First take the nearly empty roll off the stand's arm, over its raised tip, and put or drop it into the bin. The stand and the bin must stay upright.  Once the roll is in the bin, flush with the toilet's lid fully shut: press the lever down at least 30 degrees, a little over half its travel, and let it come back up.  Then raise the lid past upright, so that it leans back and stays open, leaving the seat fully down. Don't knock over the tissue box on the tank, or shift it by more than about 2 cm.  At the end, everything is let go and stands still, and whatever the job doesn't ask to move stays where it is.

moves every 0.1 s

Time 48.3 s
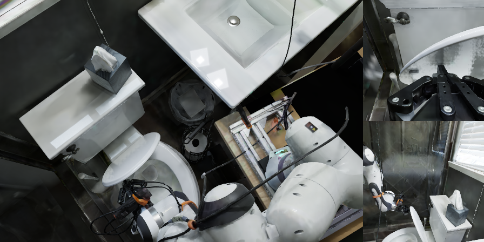C573 R441775272443544570577500563000e529640233

R460478518501497499500
R456480519500497500500
R460484512500497500500
R459486512500497500500
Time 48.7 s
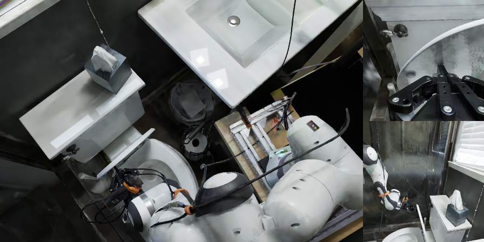C573 R433770283444544570578500563000e526639239

R457488512500496499500
R463491504500496499500
R462493504500496499500
R463495503500496500500
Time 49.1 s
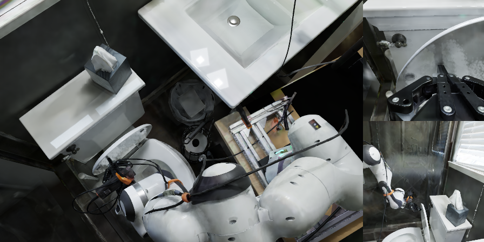C573 R427768290444544570578500562000e524639242

R466497498501496500500
R467499498501496500500
R468501497501495500500
R468502496500495499500
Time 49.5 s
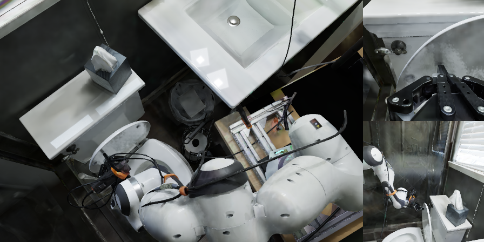C573 R423766294444544570578500562000e523640245

R471502494500495499500
R472501493500496499500
R473501492501496500500
R473501491501496500500
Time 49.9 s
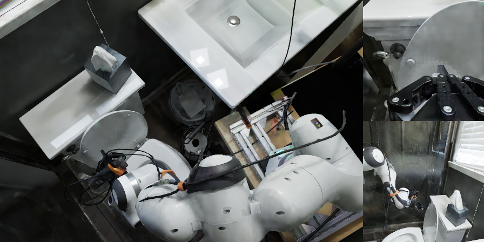C573 R420766297444544570578500562000e521642247

R473502491500495500500
R473502491500495500500
R475501490500496500500
R477500488500496500500
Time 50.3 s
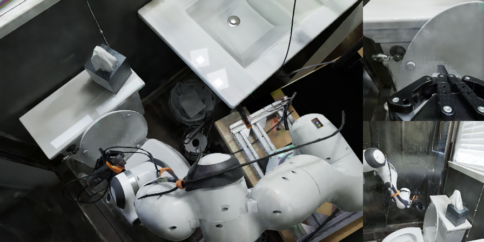C573 R419767299444544570578500562000e521643248

R478501486500496499500
R479501485501496499500
R480501485501496499500
R481501485500496500500
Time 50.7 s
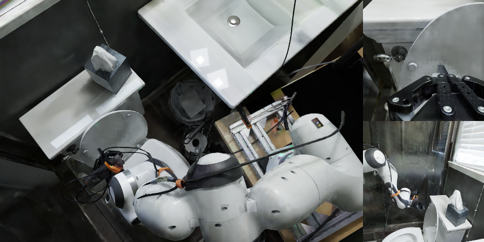C573 R417767298443544570577499563000e520643248

R483501486500497500500
R488501490
R493501494
R498501498
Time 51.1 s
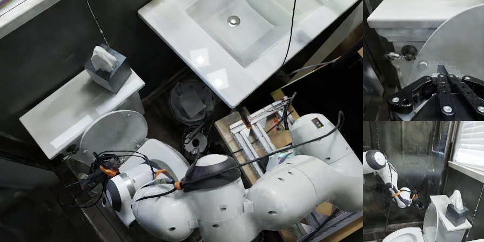C573 R413767295441544568575499566000e520645248

hold
R502499502
R502499501
R502499500
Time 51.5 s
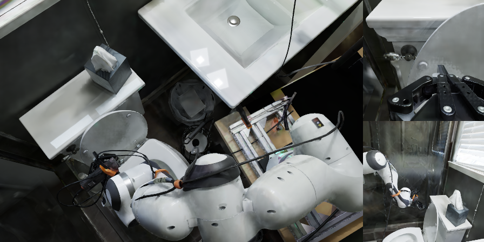C573 R413767295442544568576499565000e519645248

R502498499
R502498499
R501498500
R501498500
R501498500
R511494490500500500540
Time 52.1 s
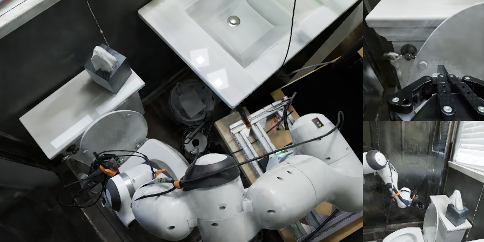C573 R413768295442544568576499565000e519645248

R518490482500500500540
R524487476500500500540
R522487481501500501540
R523486484501501501540
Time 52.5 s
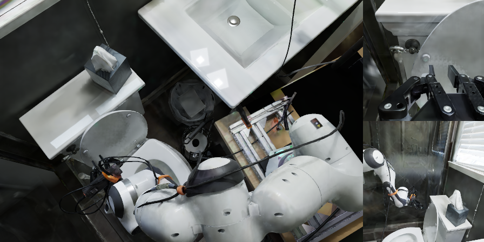C573 R416766289441545567575499566035e522642245

R522487488501502501540
R521488491500502502540
R519488492501502502540
R517489494501502502530
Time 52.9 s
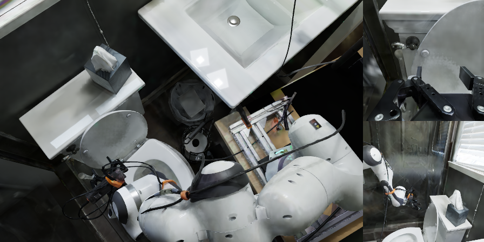C573 R420765285442545567575498566072e524639243

R516489494500502502521
R515490495500502502512
R514490495
R514489495
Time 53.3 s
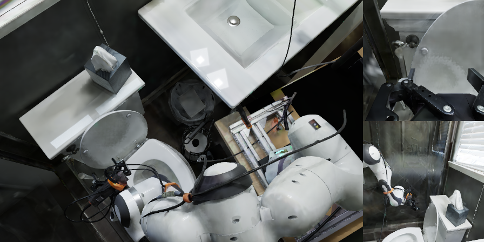C573 R422764283442546567575498566088e525638242

R512490497
R510491499
R508492501
R507493502
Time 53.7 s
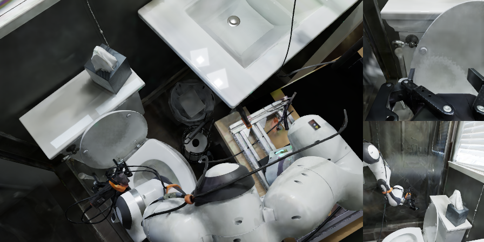C573 R424763282442545568575498566088e526636242

R506494501
R504496500
R502497500
hold
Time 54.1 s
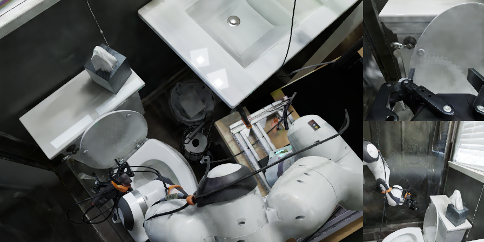C573 R426762282442545569576499565088e527635242

hold
R498500501
R498501500
R498501500
R498501500
R498501500
R498501500
R498501500
R498501500
R498501500
R498501500
R498501500
R498501500
R498501500
R498501499
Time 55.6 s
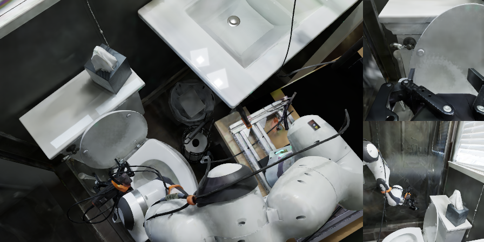C573 R425761283442544569576499565088e527635242

R498501499
R499501499
R499502499
R499502500
